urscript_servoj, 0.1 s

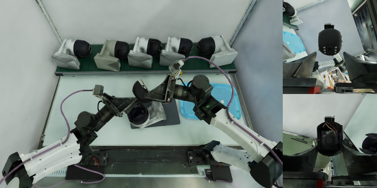R joints 36 59 48 11 -40 66, 176 -8 342, 24 97 0, 40 -10 -91, 73. L joints -50 40 18 42 2 -76, 164 55 328, 59 -73 34, -40 10 91, 86. Camera -175 8 951, 51 2 -86, 1 -100 -2
servoj([0.6272, 1.0308, 0.8299, 0.1985, -0.6925, 1.1562]) # right
rq_move(39) # right
servoj([-0.8651, 0.6953, 0.3081, 0.7295, 0.0293, -1.3213]) # left
rq_move(3) # left

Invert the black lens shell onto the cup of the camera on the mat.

servoj([0.6306, 1.0274, 0.8343, 0.1935, -0.6914, 1.1539]) # right
rq_move(158) # right
servoj([-0.8462, 0.7079, 0.2944, 0.7693, 0.0488, -1.3244]) # left
rq_move(1) # left
